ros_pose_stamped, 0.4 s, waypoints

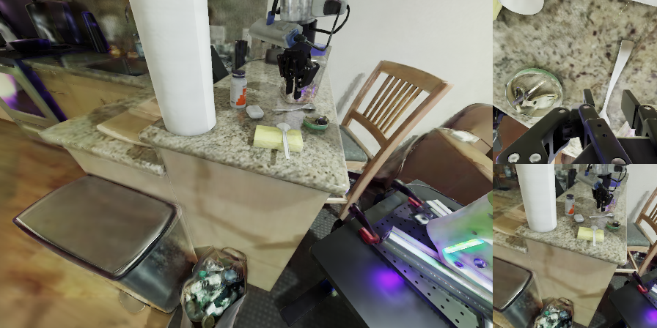R 483 199 71, 3 -21 -98, 100 1 2, 32. Camera 97 570 238, 64 -38 -66, -47 -88 6
pose: {position: {x: 0.4826, y: 0.1991, z: 0.0713}, orientation: {x: 0.701, y: 0.705, z: -0.068, w: 0.085}}
gripper: {position: 0.0323}

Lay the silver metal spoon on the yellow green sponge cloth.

pose: {position: {x: 0.5058, y: 0.1878, z: 0.0692}, orientation: {x: 0.734, y: 0.670, z: -0.081, w: 0.070}}
gripper: {position: 0.0321}
